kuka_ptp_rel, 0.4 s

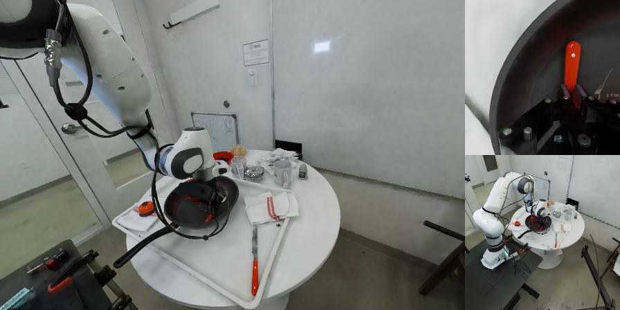R joints -8 42 3 -119 -6 161 -11, 557 -44 27, -1 0 -100, -19 98 0, 13. Camera 208 -462 517, 70 56 -44, 56 -81 -14

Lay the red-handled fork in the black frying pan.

PTP_REL {A1 0.02, A2 -0.10, A3 0.01, A4 0.02, A5 0.04, A6 -0.11, A7 -0.01}
GRIP(0.0)
